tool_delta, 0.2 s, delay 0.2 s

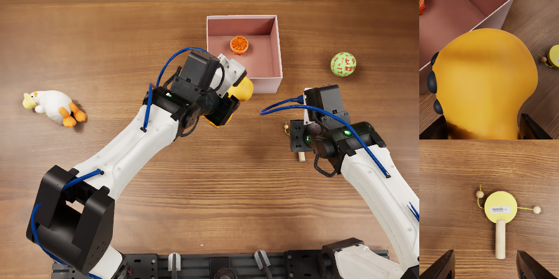R 221 767 261, -1 92 39, 100 0 4, 47. L 44 742 334, 51 77 39, 72 -14 -68, 50. Camera 893, 0 95 30, 100 0 0

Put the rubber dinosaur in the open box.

R473515505500496499499 L553483523511508475459
